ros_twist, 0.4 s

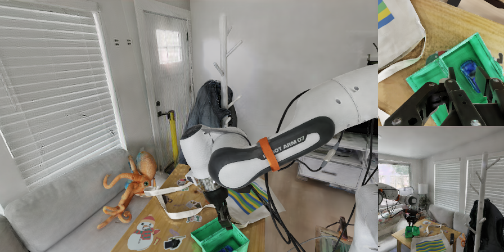R 405 149 109, -27 -13 -95, -48 88 2, 33. Camera 262 575 629, 50 -79 -37, -86 -51 -6

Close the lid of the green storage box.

twist: {linear: {x: 0.028, y: -0.046, z: -0.004}, angular: {x: -0.12, y: 0.35, z: -0.60}}
gripper: {position: 0.032}
